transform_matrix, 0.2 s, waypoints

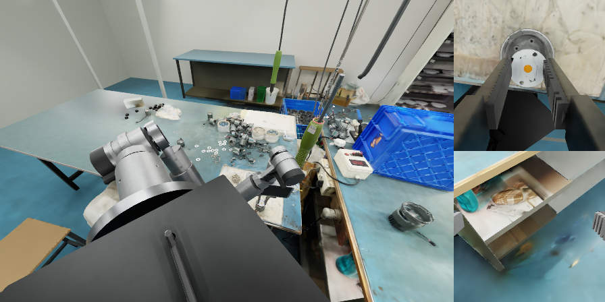R 398 -405 113, 78 -2 -63, -1 -100 1, 92. L 427 248 73, 6 6 -100, 75 -66 0, 23. Base. Head 57 43. Camera 112 48 677, 41 61 -67, 83 -56 0
right matrix: 0.628 -0.011 0.778 0.398 0.002 -1.000 -0.015 -0.405 0.779 0.011 -0.628 0.113; gripper: 0.092
left matrix: 0.662 0.747 0.063 0.427 0.744 -0.665 0.063 0.248 0.089 0.005 -0.996 0.073; gripper: 0.023
base: 0.000 0.000 0.000
head: 0.990 0.752

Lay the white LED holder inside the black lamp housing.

right matrix: 0.629 -0.010 0.778 0.398 0.000 -1.000 -0.013 -0.405 0.778 0.008 -0.629 0.113
left matrix: 0.664 0.745 0.064 0.430 0.742 -0.667 0.066 0.251 0.092 0.004 -0.996 0.062; gripper: 0.017
base: 0.000 0.000 0.001
head: 0.988 0.751
